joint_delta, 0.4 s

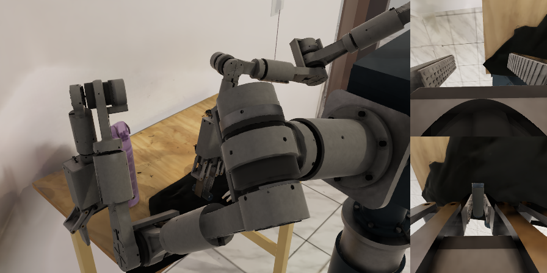R joints -29 110 55 -66 42 89 68, 349 150 69, 0 32 -95, 0 -95 -32, 19. L joints 43 92 -98 -108 -23 150 -28, 371 430 110, -2 0 -100, -3 -100 0, 81. Camera -205 710 750, 58 -60 -55, -72 -70 0

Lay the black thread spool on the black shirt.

R507487447527538450511498
